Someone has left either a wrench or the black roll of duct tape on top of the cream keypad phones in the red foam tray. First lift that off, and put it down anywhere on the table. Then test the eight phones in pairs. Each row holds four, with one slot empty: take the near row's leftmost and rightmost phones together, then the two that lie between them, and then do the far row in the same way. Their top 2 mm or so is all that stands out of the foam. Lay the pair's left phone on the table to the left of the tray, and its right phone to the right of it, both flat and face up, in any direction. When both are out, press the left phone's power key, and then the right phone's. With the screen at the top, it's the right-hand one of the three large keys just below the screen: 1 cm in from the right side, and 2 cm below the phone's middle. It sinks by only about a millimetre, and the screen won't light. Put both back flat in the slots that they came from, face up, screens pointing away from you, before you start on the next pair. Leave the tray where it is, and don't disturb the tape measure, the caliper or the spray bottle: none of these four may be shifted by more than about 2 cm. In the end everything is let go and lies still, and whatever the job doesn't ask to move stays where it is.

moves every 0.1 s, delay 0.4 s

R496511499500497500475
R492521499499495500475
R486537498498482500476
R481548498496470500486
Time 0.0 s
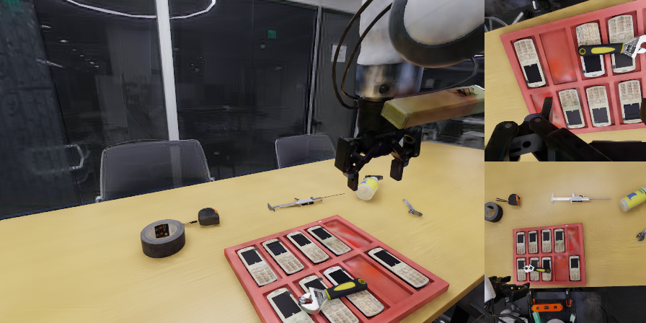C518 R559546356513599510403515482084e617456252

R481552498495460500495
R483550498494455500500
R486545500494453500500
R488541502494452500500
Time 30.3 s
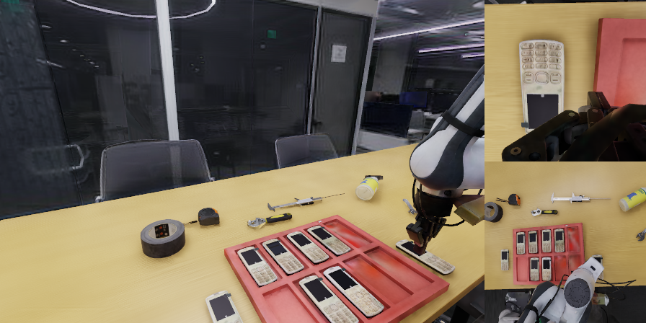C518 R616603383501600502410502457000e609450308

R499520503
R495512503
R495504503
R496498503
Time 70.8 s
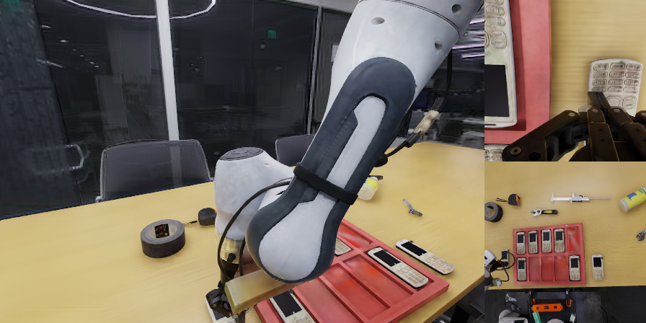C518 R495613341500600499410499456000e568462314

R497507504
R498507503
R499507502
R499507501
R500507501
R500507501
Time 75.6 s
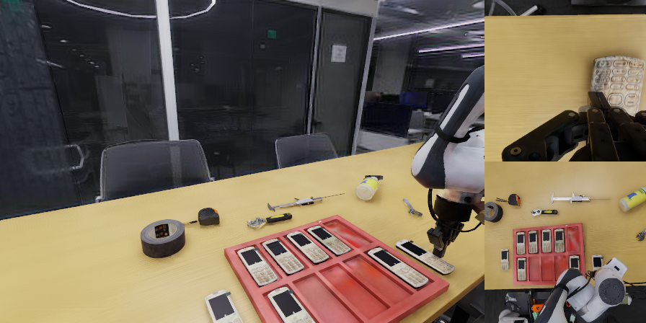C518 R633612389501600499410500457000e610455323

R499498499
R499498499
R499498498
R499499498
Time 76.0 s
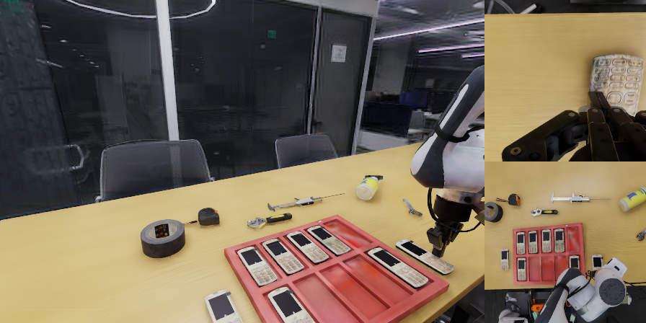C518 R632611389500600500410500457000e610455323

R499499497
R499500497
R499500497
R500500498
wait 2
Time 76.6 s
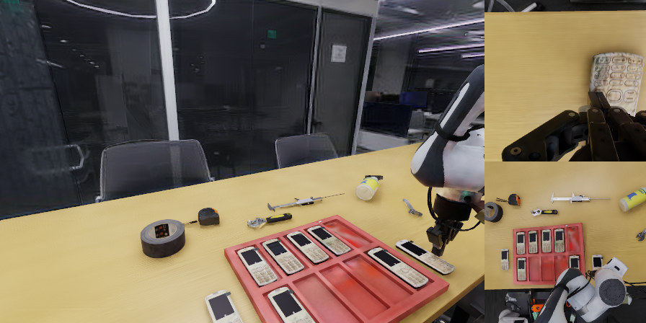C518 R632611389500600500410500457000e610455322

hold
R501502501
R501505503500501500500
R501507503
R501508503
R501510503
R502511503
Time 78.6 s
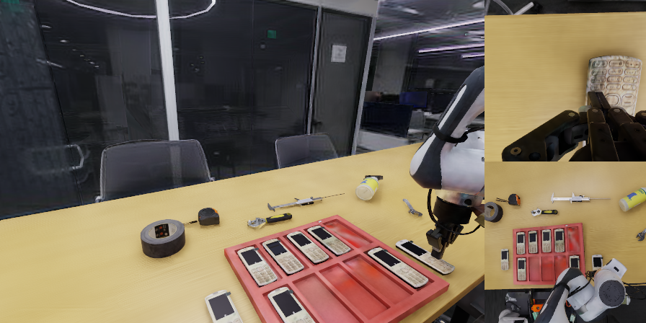C518 R631613388499600500409499458000e610456323

R503508504
R503508504
R503508503
R503508503
R503508503
R503501504
R503494504
R502491504
R500489503
R493490503499501499540
R486491503499501499540
R480494504498502500540
R478497503498502500540
R483502502498502500540
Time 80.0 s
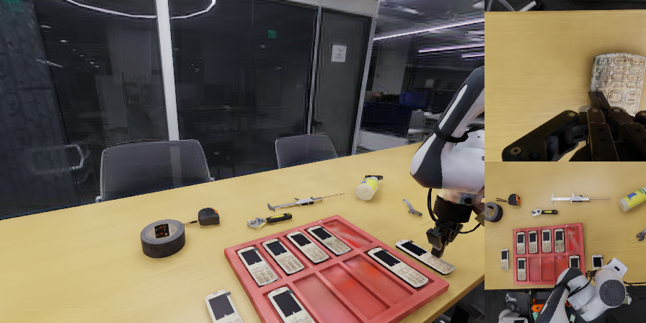C518 R632612389500600501410500457001e610456323

R488506501498502500540
R493509500498502500540
R496511500499502499535
R498509502499502499527
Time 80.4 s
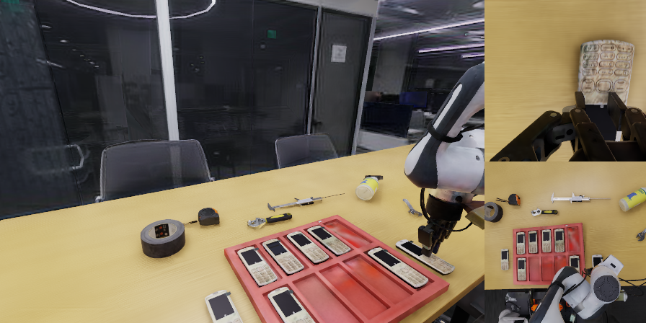C518 R627612391500600501410500457031e609456323

R499506503500502499519
R500504504500502500511
R499502505
R500501505
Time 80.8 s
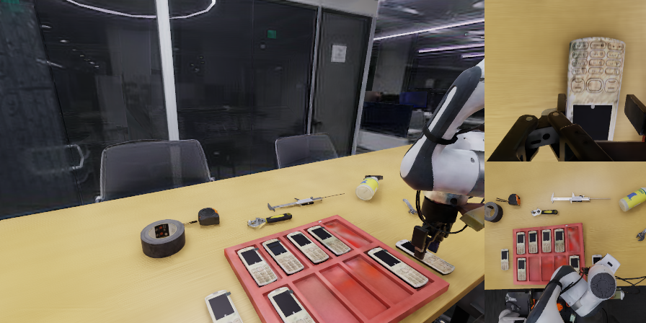C518 R625613390500600500410500457064e608456324

R500501505
R501501504
R500501502
hold
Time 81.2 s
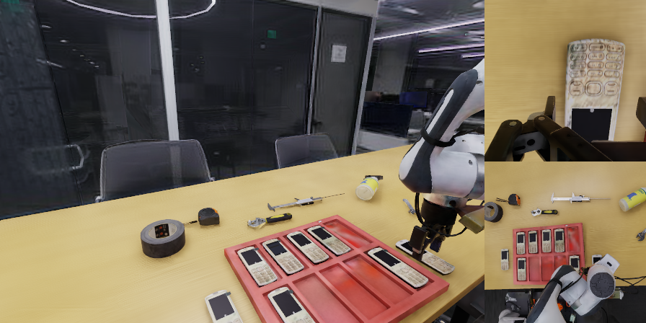C518 R625614390500600500409500458079e608457325

hold
hold
hold
hold
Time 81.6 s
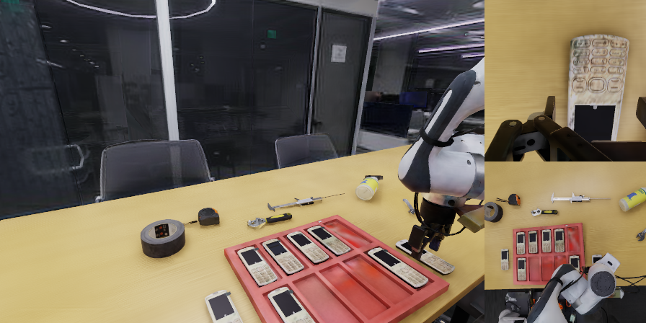C518 R625615391500600500409500458079e608457326

hold
R500499500500500500463
R500500500500500500463
R500499500500500500465
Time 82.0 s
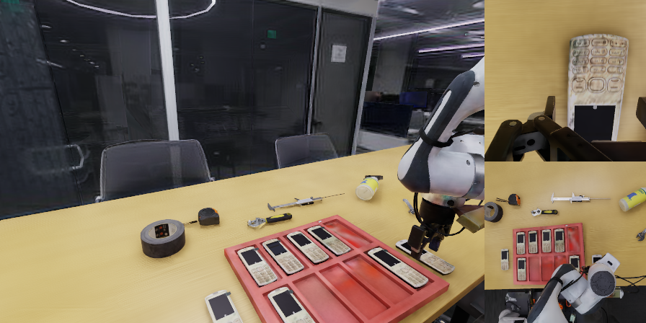C518 R625615391500600500409500459079e608457326

R500499500500500500474
R500492500500500500483
R500486500500500500487
R497472498500500500487
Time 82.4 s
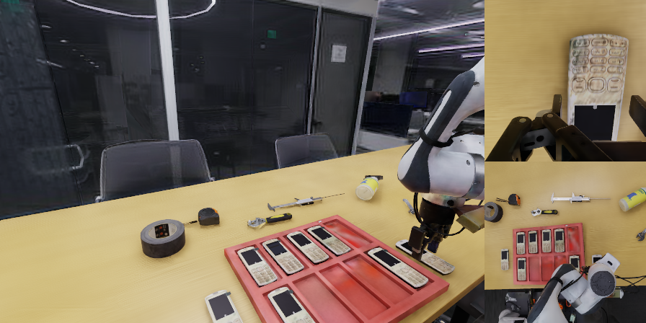C518 R625615391500600500409500459063e608457326

R494460496500499500487
R471457484
R448460472
R428471459
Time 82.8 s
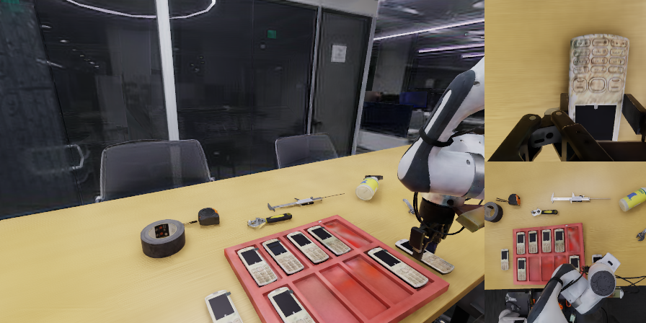C518 R625614392500600500409500459055e608457325

R418482451
R417489448
R419492449
R422493452500498500490
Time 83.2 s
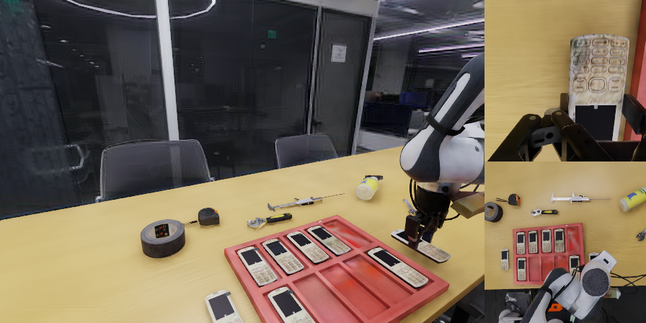C518 R618605391501600500409501459055e608453316

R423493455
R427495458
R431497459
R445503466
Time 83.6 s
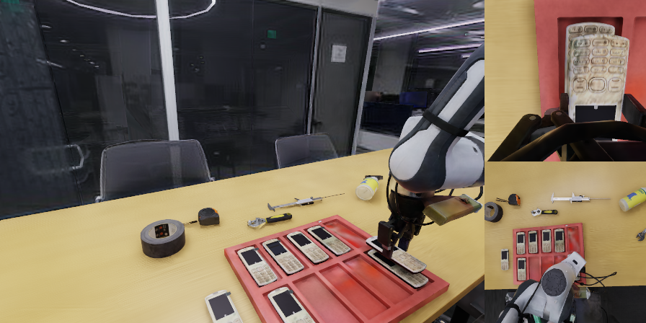C518 R592603378500600499409500459055e605449306

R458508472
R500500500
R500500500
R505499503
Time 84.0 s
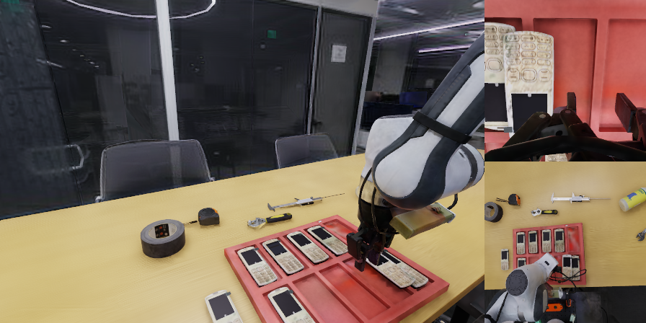C518 R568602367500600499409500458042e602448301

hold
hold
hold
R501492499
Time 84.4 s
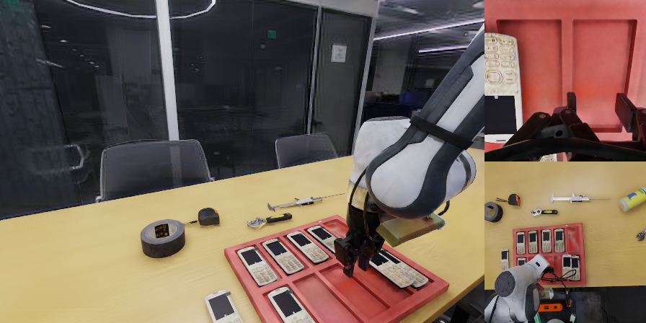C518 R562603364500600500409500459042e600448301

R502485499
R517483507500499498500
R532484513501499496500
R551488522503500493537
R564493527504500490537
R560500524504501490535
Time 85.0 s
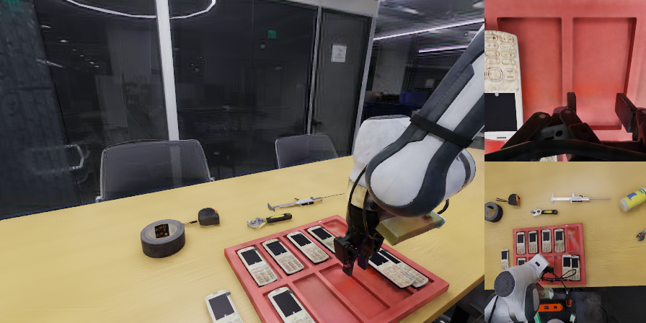C518 R562601364500600500409500459042e601448300

R551504519503502492526
R533510512502502495518
R519515508501502497510
R509514505
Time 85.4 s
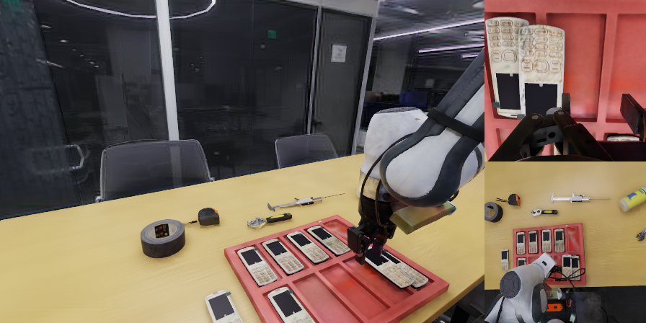C518 R574599371506600504410507458056e604448298

R504512504
R502508504
R502505504
R502503504
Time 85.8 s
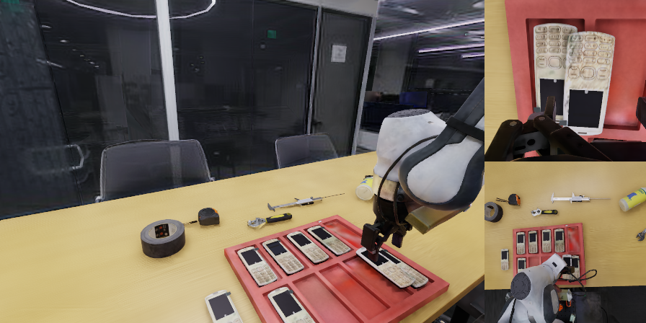C518 R585600374512599506410513459079e605448300

R502502503
R502502502
R502502502
R501502501
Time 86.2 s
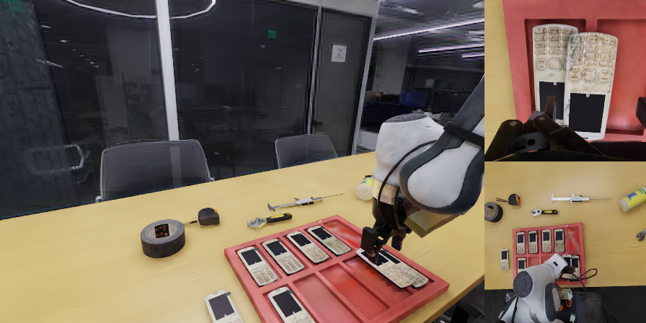C518 R585602375512599505410513459079e604449302

hold
hold
hold
hold
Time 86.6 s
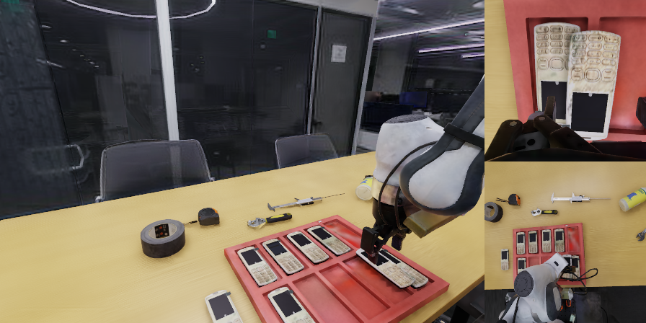C518 R586603375512599506409513460079e604449303

hold
R501506500498500503500
R502513500497500507500
R502518499495500509500
R502521498495500509500
R501516498496499506500
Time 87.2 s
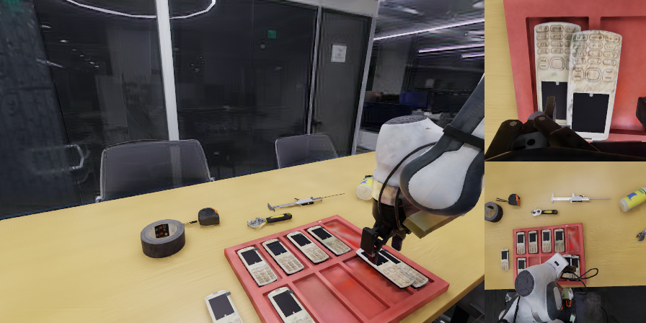C518 R586603376512599506409513460079e604449304

R500510498498499504500
R499504499
hold
hold
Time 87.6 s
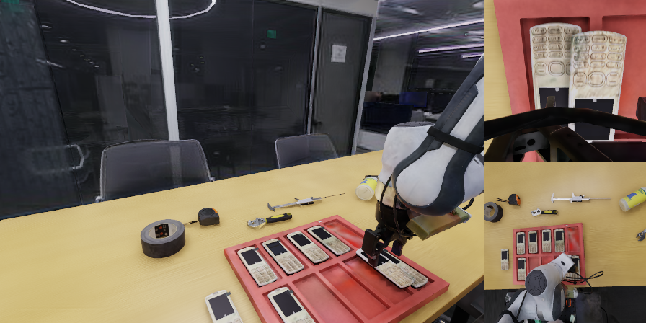C518 R587607376505600502408505461079e603450308

R499499500499499501463
R499500499499499501463
R498500499500499500465
R498500499500499500474
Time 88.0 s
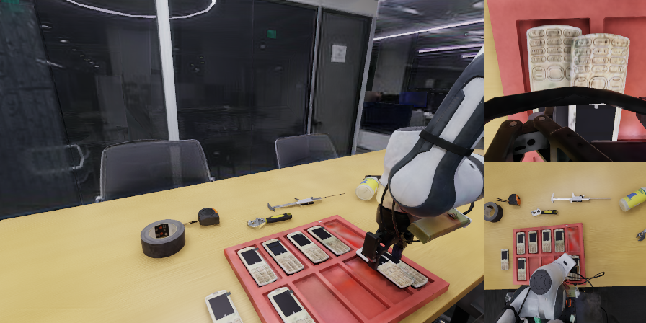C518 R587609376503600501408503461079e603451311

R498493499500499500483
R498486499500500500487
R494476496500500500487
R491465494499500500487
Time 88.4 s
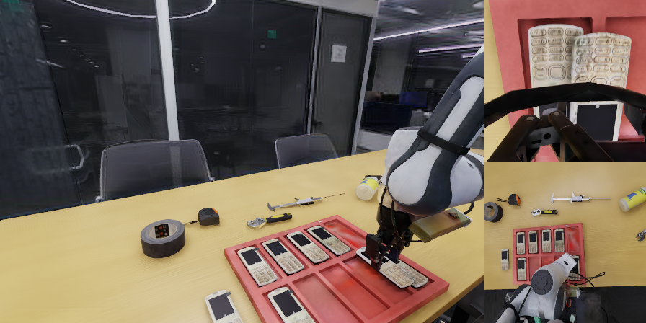C518 R587609376502600501408502461057e603451311

R470468481499499500490
R452474470499498501490
R439485460499498501490
R437495454499498501490
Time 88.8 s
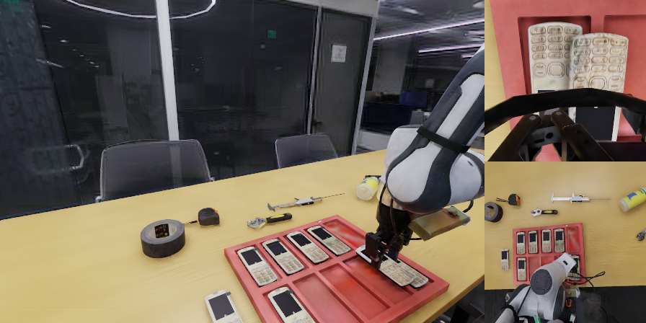C518 R586607376502600501408502460055e603450309

R450504460
R464511469
R482515482
R493520491500503500490
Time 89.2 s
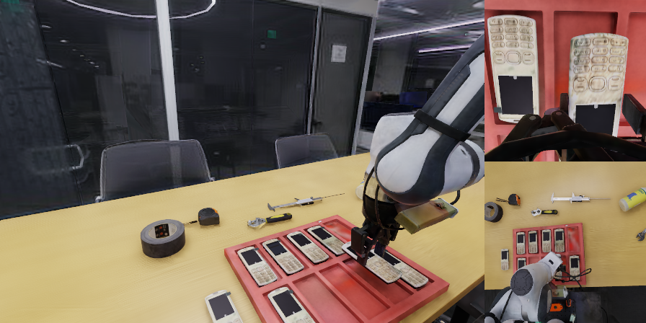C518 R572601370500600500410500456055e602448301

R499517496
R501512498
R501506500
R501502501
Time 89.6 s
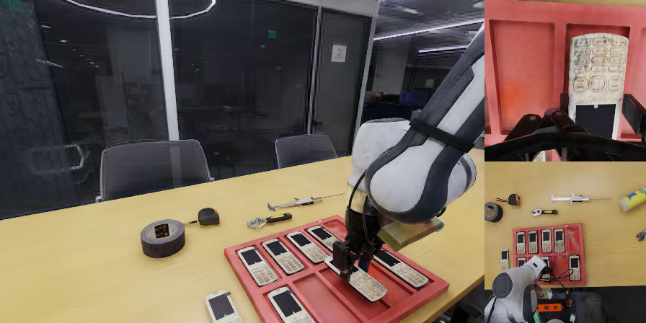C518 R560604361500600499411500455055e599449301

R501500502
R501500502
R501500502
hold
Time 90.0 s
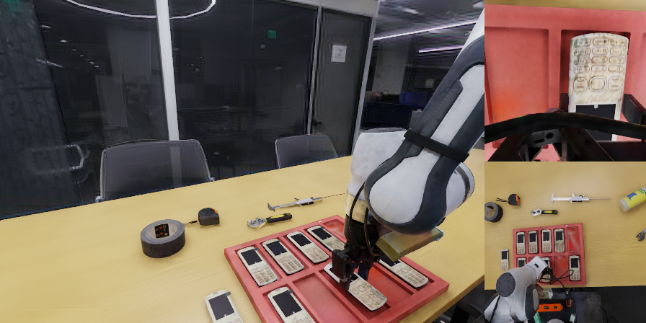C518 R560607360500600498411499455055e597450304

hold
hold
hold
hold
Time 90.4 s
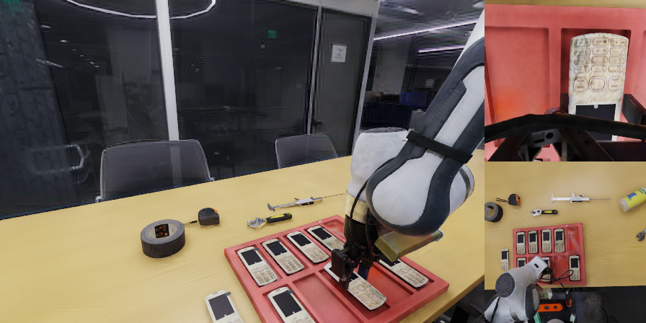C518 R560607360500600499410500457055e597450305

R499503501500501500490
R498505503
R498509503
R498511502
R499511500
R500510499
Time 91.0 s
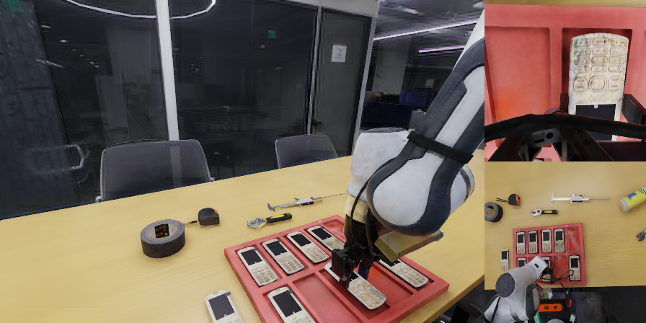C518 R560607360500600500410500457055e597450305

R501506500
R501503501
R501501501
hold
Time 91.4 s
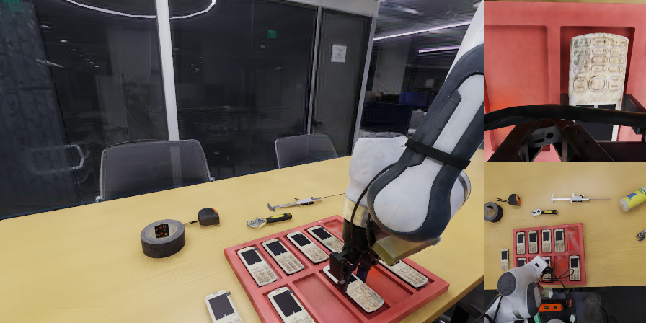C518 R559610361500600500410500457055e596451308

hold
hold
hold
hold
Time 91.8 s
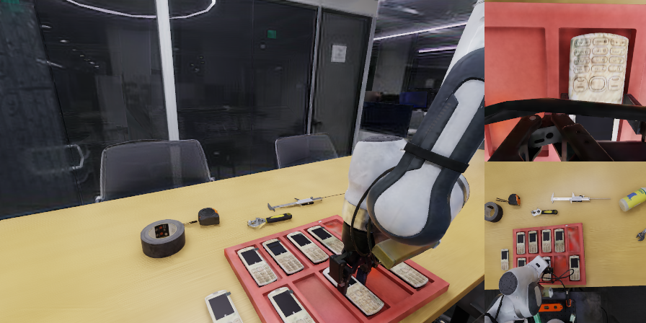C518 R559611360500600499409500458055e595451310

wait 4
R499500500500500500518
R499500500500500500518
R499490500500500500518
R498481499500500500512
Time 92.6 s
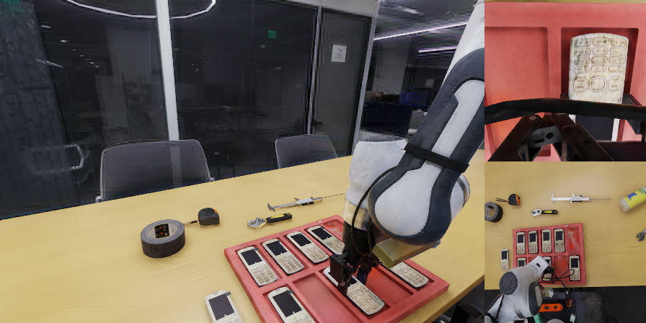C518 R560611361500600499409500458055e595451310

R480475494
R462469487
R437474480499499500505
R420480474499500500505
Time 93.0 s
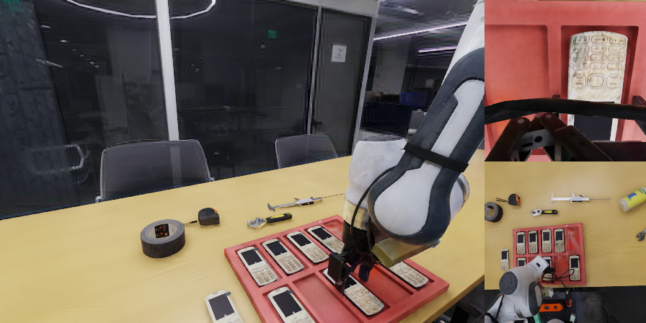C518 R559611361500600500409500458071e595451309

R411489472
R408495472498500499500
R408502475497500498500
R408506477497500498500
